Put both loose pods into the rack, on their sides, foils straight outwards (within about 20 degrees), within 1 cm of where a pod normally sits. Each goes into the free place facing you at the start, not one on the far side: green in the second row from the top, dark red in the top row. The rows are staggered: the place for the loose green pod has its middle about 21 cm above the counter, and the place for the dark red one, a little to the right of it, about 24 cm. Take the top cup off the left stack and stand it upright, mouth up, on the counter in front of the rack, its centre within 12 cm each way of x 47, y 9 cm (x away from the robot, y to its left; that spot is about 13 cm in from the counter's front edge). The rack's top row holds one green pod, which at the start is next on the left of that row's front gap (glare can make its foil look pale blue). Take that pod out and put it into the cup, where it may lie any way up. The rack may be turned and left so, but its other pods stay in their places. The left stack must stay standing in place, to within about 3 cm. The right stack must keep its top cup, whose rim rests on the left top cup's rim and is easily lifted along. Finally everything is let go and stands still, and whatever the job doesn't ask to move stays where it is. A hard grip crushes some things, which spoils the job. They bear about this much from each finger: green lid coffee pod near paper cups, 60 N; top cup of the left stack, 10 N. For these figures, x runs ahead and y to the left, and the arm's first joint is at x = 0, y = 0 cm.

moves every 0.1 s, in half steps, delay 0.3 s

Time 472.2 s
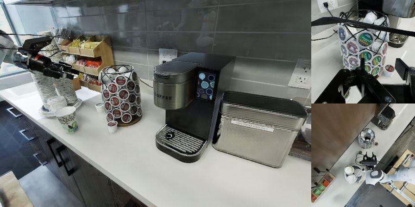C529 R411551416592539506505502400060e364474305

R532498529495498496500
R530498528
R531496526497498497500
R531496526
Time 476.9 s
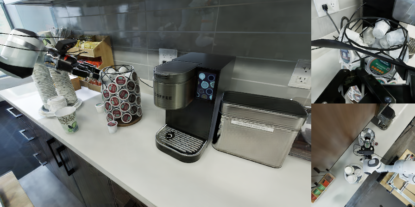C529 R435555423592539506507499400060e368476312

hold
hold
hold
hold
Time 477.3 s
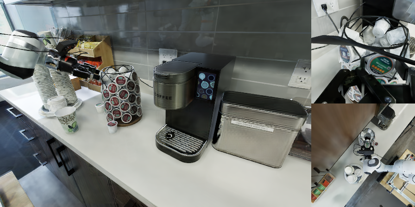C529 R436555424592539506506500400060e368476313

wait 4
R498496499500500500470
R498498499500500500470
R498498499500500500472
R498498499500500500482
R498498499500500500486
R498498499500500500486
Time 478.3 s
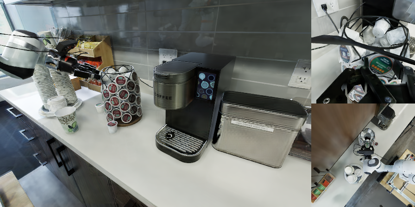C529 R436555424592539506506500400046e368476313

R498498499500500500486
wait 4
R475492497
R453486495
R433480492
R422478486
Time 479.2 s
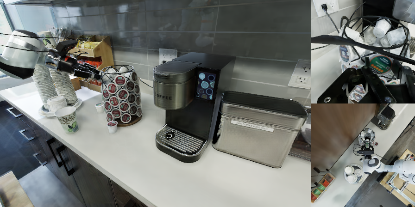C529 R435555424592539506507500400044e368476313

R420478479
R422482475497506501490
R434500465500512517490
R446516456503518533490
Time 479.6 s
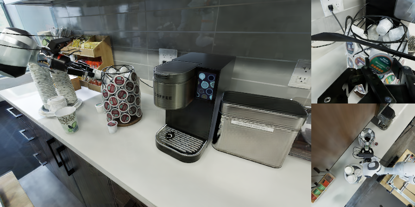C529 R426553425592538509509501400044e367475311

R459528451505522544490
R467530451505522549490
R469534457506520553490
R472536460505518555490
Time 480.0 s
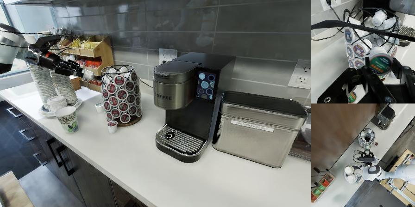C529 R416553422589546505504504400044e365475308

R472538462505516555490
R470540461507516556490
R466542460507516556490
R465544457507514556490
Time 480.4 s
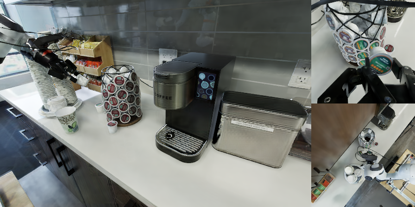C529 R410558415572569498489509401044e366474302

R464544454507514556490
R462544454507514556490
R462544454509514557490
R459542455509514557490
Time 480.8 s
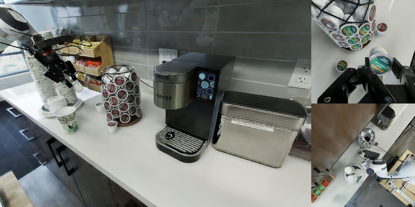C529 R407562411554584496478510403044e367474298

R461540456510514553490
R463536461509512546490
R466532466509508540490
R470524476505504527490
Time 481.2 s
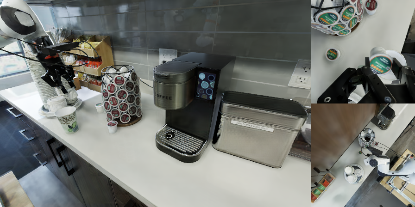C529 R402567405529596496466507406044e369474292

R473520480504502525490
R475518482504502523490
R477518483504502525490
R477518483506502524490
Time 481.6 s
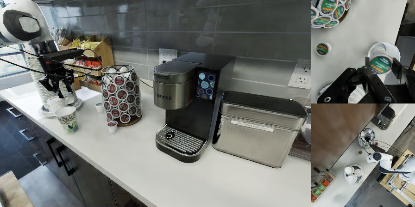C529 R399571401511599499459504409044e371474288

R478518483506502524490
R478516483505502521490
R481512487505500517490
R485508490502498511490
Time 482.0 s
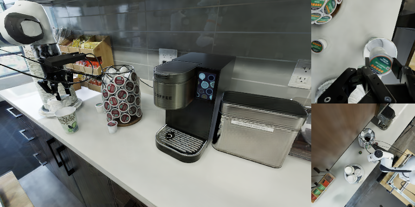C529 R397573400503600500456501410044e371475286

R485506494501496509490
R487506495502496507490
R489506496502496507490
R489506496502496507490
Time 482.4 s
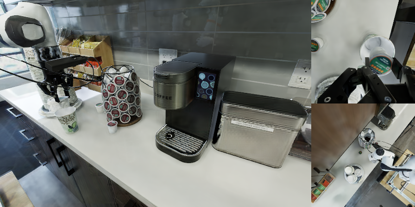C529 R396574398498600501454500411044e372475285

R493504495502498505490
R494502498
hold
hold
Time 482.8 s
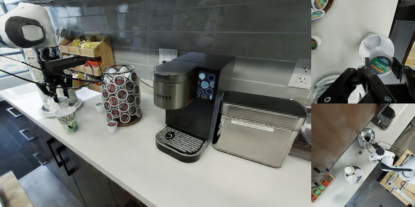C529 R395574398496600502455500410044e372475284

hold
hold
hold
hold
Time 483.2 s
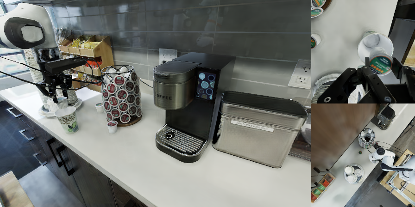C529 R395574398495600503456500410044e373475284

R502524501
R504544501
R504556500
R504558501
R505544504
R504536506
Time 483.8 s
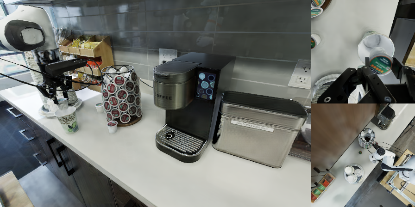C529 R395577398494600504456501410044e373475284

R506530507
R506530507
R506530507
R504528506
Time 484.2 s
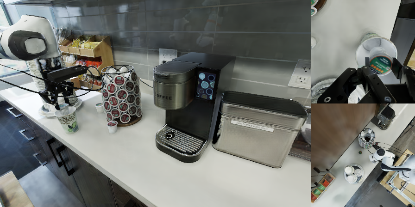C529 R395583397494600504455501410044e373475286

R504526506
R504524506
R504522506
R504518506
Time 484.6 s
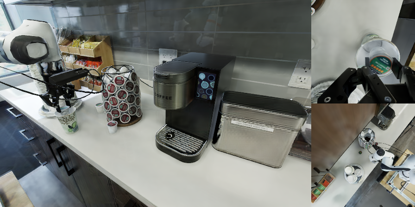C529 R395586397494600504455501411044e373475287

R504514506
R504510506
R504508506
R504506506
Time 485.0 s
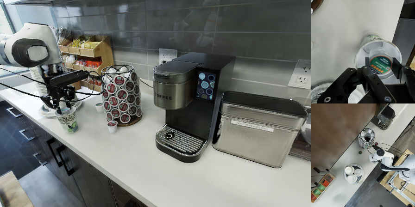C529 R395588397494600504455501411044e374475288

R504504506
R504500506
R502498505
R502496505
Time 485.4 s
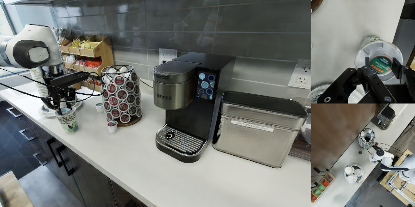C529 R395590397495600503456500410044e374474289

R501496503
hold
hold
hold
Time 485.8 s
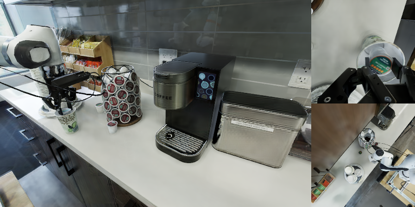C529 R395590398495600503456500410044e374474290

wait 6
R499500497497500501514
hold
hold
R500498500500500500494
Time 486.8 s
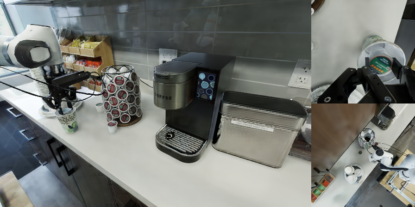C529 R395589398495600503456500410044e374474290

R500500500500500500487
R500500500500500500489
hold
hold
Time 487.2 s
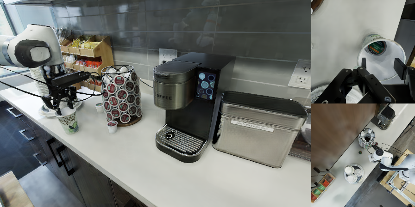C529 R395589398494600502456499410046e374474290

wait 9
R502460505499498497500
R505420510
R514412537497496490500
R523420558497494484500
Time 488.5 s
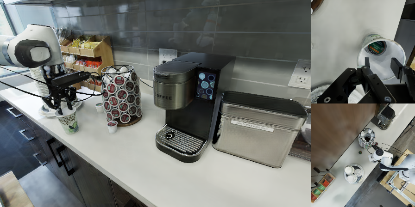C529 R395589398494600502456499410045e374474290

R530442564496492482500
R536470575492492476500
R541492586491492473500
R540502587489492472500
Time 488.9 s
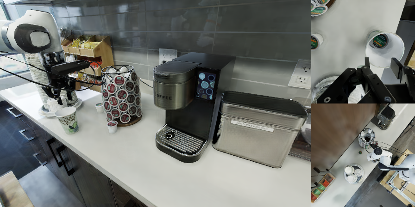C529 R396578403496600502458500409045e374474291

R541518592489492472500
R540528594489492472500
R539534589490494475500
R538544587490494475521
